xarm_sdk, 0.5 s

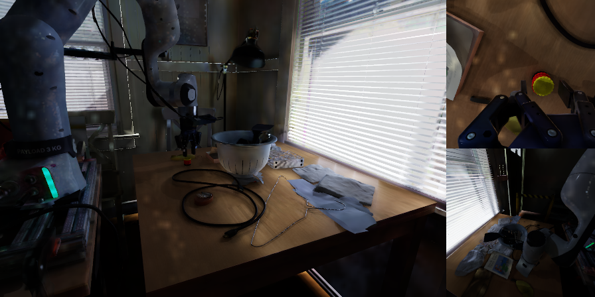R 452 318 57, 0 0 -100, -91 -41 0, 49. Camera 154 -671 373, 41 87 -28, 90 -43 1
arm.set_servo_cartesian([452.0, 318.4, 56.8, -179.8, 0.1, -65.6])
arm.set_gripper_position(470)

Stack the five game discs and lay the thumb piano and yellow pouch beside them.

arm.set_servo_cartesian([401.5, 182.3, 88.9, -180.6, 0.2, -102.6])
arm.set_gripper_position(532)
